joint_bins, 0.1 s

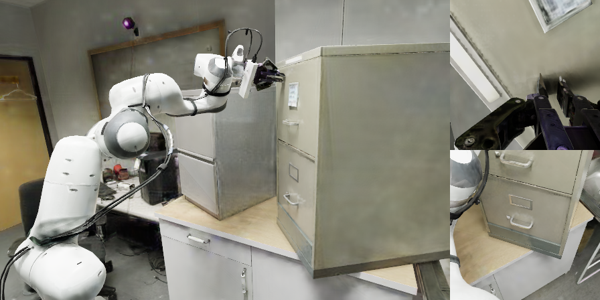R joints 3 20 -18 -61 -51 146 0, 795 -217 706, 74 -66 -17, 25 49 -84, 19. Camera -170 -598 659, 80 55 -23, 56 -83 -5

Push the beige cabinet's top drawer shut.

136 117 126 114 118 126 136 175
